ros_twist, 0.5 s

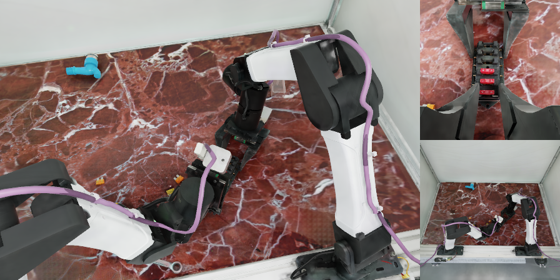R 291 -137 10, -28 23 -93, 63 77 0, 53. L 225 -87 52, 74 -59 -32, -63 -78 -1, 26. Camera -118 -3 724, 55 -11 -83, -19 -98 0

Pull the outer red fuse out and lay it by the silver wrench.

right_twist: {linear: {x: 0.000, y: 0.000, z: -0.001}, angular: {x: 0.00, y: 0.00, z: 0.00}}
right_gripper: {position: 0.011}
left_twist: {linear: {x: 0.002, y: -0.001, z: 0.009}, angular: {x: -0.03, y: -0.01, z: 0.01}}
left_gripper: {position: 0.000}
